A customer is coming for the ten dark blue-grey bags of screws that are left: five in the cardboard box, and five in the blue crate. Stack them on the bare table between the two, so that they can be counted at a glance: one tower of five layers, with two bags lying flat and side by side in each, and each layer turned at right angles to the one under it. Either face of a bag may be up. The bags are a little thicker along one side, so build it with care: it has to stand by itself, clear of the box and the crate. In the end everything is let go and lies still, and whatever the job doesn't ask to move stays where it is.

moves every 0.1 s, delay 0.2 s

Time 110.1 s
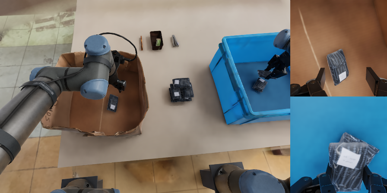C567 R673694363482597486483483403045 L459681328501600500597499475065

L488516490500493500500
L497504498
hold
hold
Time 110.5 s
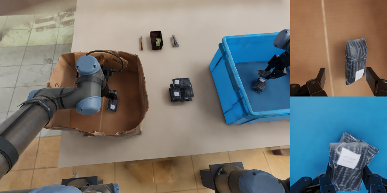C567 R673694363482597486483483403045 L450693321500600500600500493065

hold
L500502501
L499503501500501500500
L499509501
L499513500
L500517499
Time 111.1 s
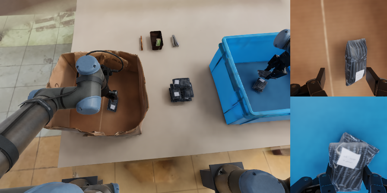C567 R673694363482597486483483403045 L450694321500600500600500492065

L500517499
L500515499
L500511499
L500508500
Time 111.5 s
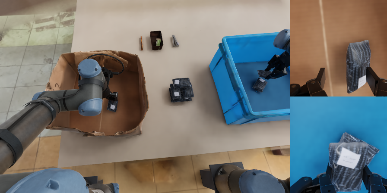C567 R673694363482597486483483403045 L450699321500600500600500492065

L498505500
L495503500
L493501500
L492501500
